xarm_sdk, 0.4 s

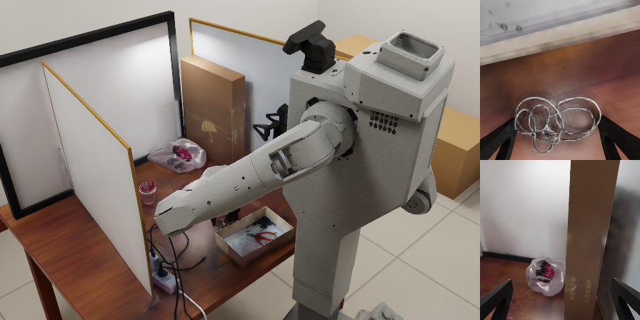R 440 -245 316, 100 1 5, 1 -100 2, 89. L 424 38 12, 0 0 -100, 49 87 0, 75. Camera -518 1233 1337, 48 -67 -56, -81 -58 0
right.set_servo_cartesian([439.7, -245.2, 316.1, 16.7, -86.9, 164.1])
right.set_gripper_position(841)
left.set_servo_cartesian([424.2, 37.7, 12.4, 179.8, 0.1, 150.5])
left.set_gripper_position(708)

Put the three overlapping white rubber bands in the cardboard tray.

right.set_servo_cartesian([439.7, -245.3, 316.1, 17.6, -86.9, 163.2])
left.set_servo_cartesian([409.8, 37.0, 47.1, 180.1, -0.1, 150.4])
left.set_gripper_position(682)
